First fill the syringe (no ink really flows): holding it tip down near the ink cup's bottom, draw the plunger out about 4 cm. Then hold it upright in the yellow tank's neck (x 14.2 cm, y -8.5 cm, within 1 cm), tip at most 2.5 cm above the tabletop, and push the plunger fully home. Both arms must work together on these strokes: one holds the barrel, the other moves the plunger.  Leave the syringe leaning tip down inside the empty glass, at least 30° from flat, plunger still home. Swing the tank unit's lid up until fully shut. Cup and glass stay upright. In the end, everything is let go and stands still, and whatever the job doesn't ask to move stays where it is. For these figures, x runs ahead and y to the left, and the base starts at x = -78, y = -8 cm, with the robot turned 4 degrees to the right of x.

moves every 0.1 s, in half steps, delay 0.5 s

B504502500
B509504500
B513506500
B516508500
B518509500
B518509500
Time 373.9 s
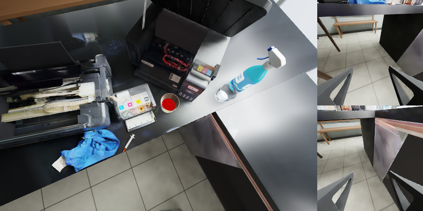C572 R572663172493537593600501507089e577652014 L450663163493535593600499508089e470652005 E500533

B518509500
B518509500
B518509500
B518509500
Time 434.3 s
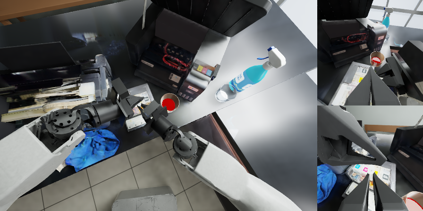C572 R485611284433533566570501571008e608593183 L490598286577541548556491418000e377580177 E500533

R500504500
hold
hold
hold
hold
hold
R500504500
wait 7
R500492500 L492488495
R500482500 L483474491
R502454500 L469454480
R502426502 L460432477502498502500
R524420502502500500493 L474454476503498508500
R546432501500500498493 L493490481503496514500
R572470499496502494493e542488473 L509520481501498514500e500508500
R584492498494502494493e545494465 L520532477499502512500e506514502
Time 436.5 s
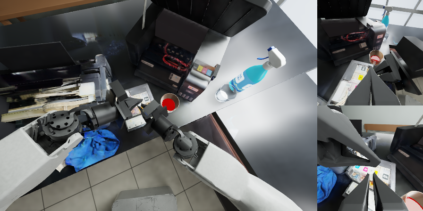C572 R485608284433535566570501571008e610591183 L487595282577543547556491417000e373578175 E500533

R585508494492502493493 L518530479499500510500
R557522492492502493493 L511516491501498508500
R553508494496502496493 L511514491501500508500
R561502493496500496493 L511518489501500510500
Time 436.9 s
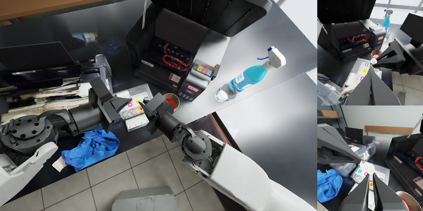C572 R493593284434536566570501571008e614586181 L483592279572548550559497419000e370575173 E500533

R573500489494500494493 L513524485501500512500
R560500499496502496493 L513512489502500506500
R562500503496504496493e526498474 L511508491502500506500
R566496497494502496493e528496470 L511514489501498510500e502486506
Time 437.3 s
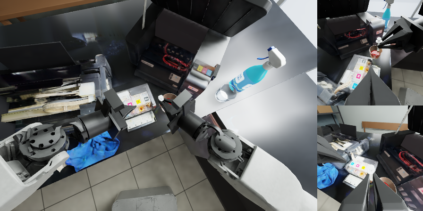C572 R506596283436541565571501570008e622584175 L485596277568553551559501420000e370576173 E500533

R573498493494500494493 L513516485501498512500e503484508
R555512494496500494493 L513506489500500506500
R560508499496502494493 L513502491502500506500
R566504497494502494493 L511510491501500510500
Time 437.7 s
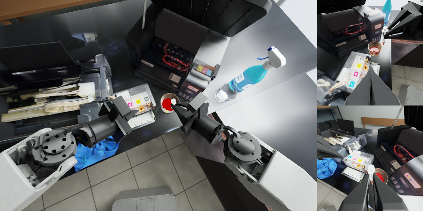C572 R517596282438546564572501569008e627581170 L486599275565556551560503420000e371576173 E500533

R577502496494502494493 L513516487501500512500
R556500500 L513510491502500506500e503480508
R561500511496504494493 L513512489501500508500e503478510
R565504513494500494493 L511510489503500510500
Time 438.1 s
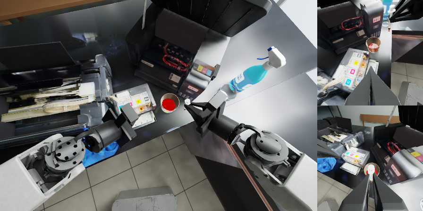C572 R528595281439549562572501570008e632579165 L487603272560561552560507421000e371575174 E500533

R563502515494500494493 L515504491503500510500
R568506525496502494493 L517514485501500510500
R572510535494502494493 L515520483501498512500e511482515
R560510535494504494493 L515520483501500512500e509478515
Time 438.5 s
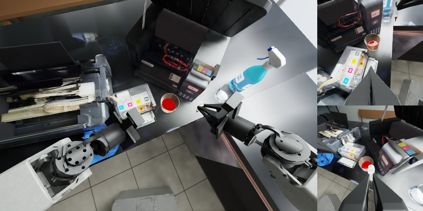C572 R539596280441554560572501569008e636576161 L488609269556565551560511421000e372573175 E500533

R555510538496504494493 L517512485501500512500
R553510542496500494493 L517504489505498510500
R545512539494500496493 L517510487503500510500
R549510544494502494493 L515514485499502508500e511488511
